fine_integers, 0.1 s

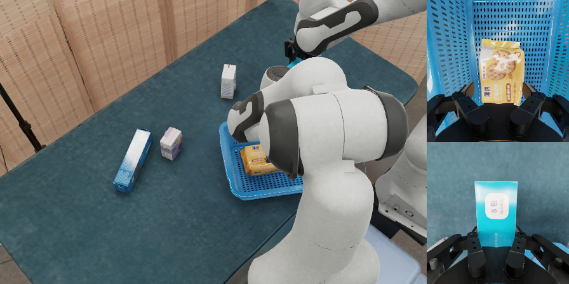R 466 -303 151, 0 0 -100, -100 -7 0, 49. L 358 -37 84, 1 0 -100, -83 56 0, 85. Camera -54 565 1174, 41 -38 -83, -68 -73 0
46613,-30336,15068,-23028,21364,52,4879,35807,-3684,8414,-14674,27710,-3,8496

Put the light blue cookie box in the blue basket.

45453,-29663,20917,-23200,21276,11,4900,38781,-938,12932,-15940,27042,80,8489
